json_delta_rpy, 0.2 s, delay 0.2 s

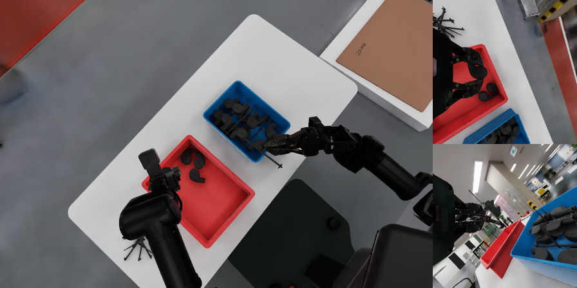R 422 -131 228, 69 72 -8, -55 44 -71, 3. L 628 148 133, 38 -18 -91, -42 -91 1, 39. Camera 401 112 1098, 16 -16 -97, -75 -66 -2

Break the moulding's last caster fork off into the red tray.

{"right": {"grip": 0.00}, "left": {"position": {"x": 1.1, "y": 0.5, "z": -24.6}, "grip": 0.29}}
